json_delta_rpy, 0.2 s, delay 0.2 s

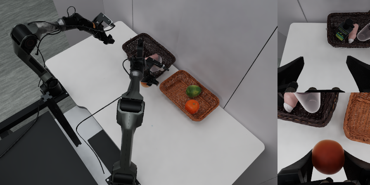R 395 7 121, 30 7 -95, 26 -97 2, 56. L 377 322 218, 59 2 -81, 4 -100 1, 98. Camera -82 -496 1119, 34 40 -85, 76 -65 0

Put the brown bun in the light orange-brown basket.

{"right": {"position": {"x": 17.9, "y": -20.5, "z": 4.5}, "rotation": {"roll": 0.1, "pitch": -0.1, "yaw": -2.8}, "grip": 0.15}, "left": {"position": {"x": -3.2, "y": 2.1, "z": 0.3}, "rotation": {"roll": 0.0, "pitch": 0.0, "yaw": 0.1}}}
